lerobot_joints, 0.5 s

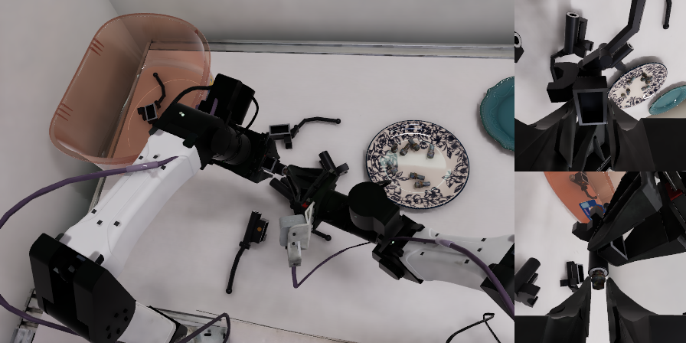R joints 50 102 41 54 -14 -66, 309 77 173, 44 89 -13, 44 -9 90, 13. L joints -26 95 82 -58 1 -89, 330 122 185, 30 -13 -95, 86 -40 33, 28. Camera 2 3 876, 40 18 -90, 7 -98 -16
{"right_j1.pos": 49.7, "right_j2.pos": 102.1, "right_j3.pos": 41.0, "right_j4.pos": 54.3, "right_j5.pos": -14.1, "right_j6.pos": -65.8, "right_grip.pos": 15, "left_j1.pos": -26.0, "left_j2.pos": 94.5, "left_j3.pos": 82.3, "left_j4.pos": -58.2, "left_j5.pos": 1.1, "left_j6.pos": -89.3, "left_grip.pos": 32}

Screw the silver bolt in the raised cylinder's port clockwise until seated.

{"right_j1.pos": 42.6, "right_j2.pos": 102.3, "right_j3.pos": 47.2, "right_j4.pos": 47.8, "right_j5.pos": -22.1, "right_j6.pos": 7.2, "right_grip.pos": 0, "left_j1.pos": -26.0, "left_j2.pos": 94.5, "left_j3.pos": 82.3, "left_j4.pos": -58.2, "left_j5.pos": 0.8, "left_j6.pos": -89.5, "left_grip.pos": 0}
